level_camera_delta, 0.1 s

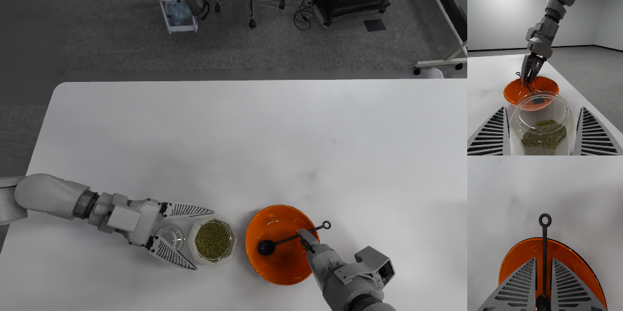R 185 632 -4, -11 89 44, 41 45 -79, 23. L -76 562 -6, 89 37 -26, -28 0 -96, 118. Camera 705, 0 94 34, 100 0 0

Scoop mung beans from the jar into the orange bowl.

R502504503500500499499 L504504500500500501502
